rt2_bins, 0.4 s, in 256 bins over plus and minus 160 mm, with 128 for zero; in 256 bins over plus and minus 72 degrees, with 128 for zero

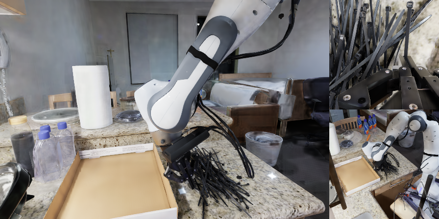R 417 136 25, -22 -33 -92, -8 94 -32, 4. Camera 9 422 394, 87 -43 -24, -45 -90 -2

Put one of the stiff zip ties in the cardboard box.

0 128 128 158 128 128 128 255
